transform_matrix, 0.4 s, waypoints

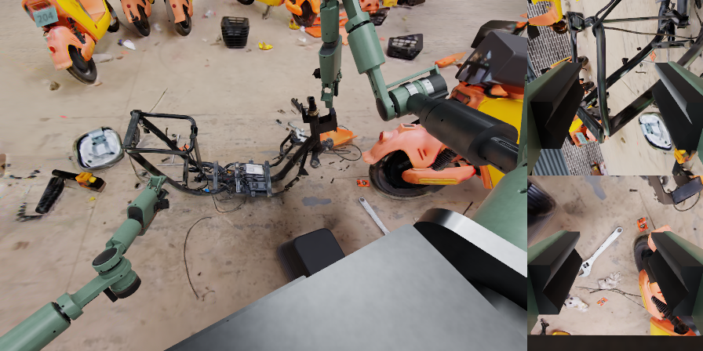R 665 -569 685, 2 -28 -96, 59 -77 23, 44. L 714 44 502, 82 -41 -40, -29 31 -91, 45. Base. Head -27 50. Camera 99 -29 1165, 58 -29 -76, -45 -89 0
right matrix: 0.806 0.591 0.017 0.665 0.572 -0.772 -0.277 -0.569 -0.151 0.233 -0.961 0.685; gripper: 0.044
left matrix: -0.496 -0.285 0.820 0.714 -0.857 0.312 -0.410 0.044 -0.139 -0.906 -0.399 0.502; gripper: 0.045
base: 0.000 0.000 0.000
head: -0.470 0.872

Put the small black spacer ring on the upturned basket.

right matrix: 0.806 0.592 0.017 0.665 0.573 -0.772 -0.275 -0.569 -0.150 0.232 -0.961 0.685; gripper: 0.043
left matrix: -0.496 -0.285 0.820 0.714 -0.857 0.312 -0.410 0.044 -0.139 -0.907 -0.398 0.502; gripper: 0.044
base: 0.020 0.001 0.000
